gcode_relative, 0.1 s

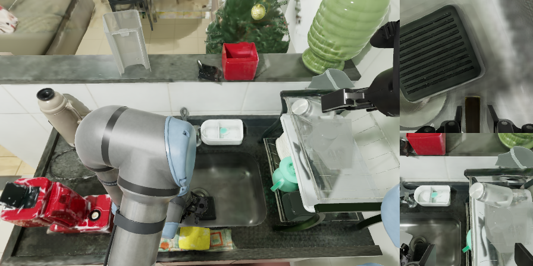R 373 -339 547, 49 -2 -87, -1 -100 2, 88. L 340 9 -121, -3 -6 -100, -93 37 1, 32. Camera 83 -30 901, 55 -2 -84, -3 -100 1

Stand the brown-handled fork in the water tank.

T2 G91 G1 X0.4 Y0.0 Z-0.8 A0.0 B0.0 C0.0 S32.2
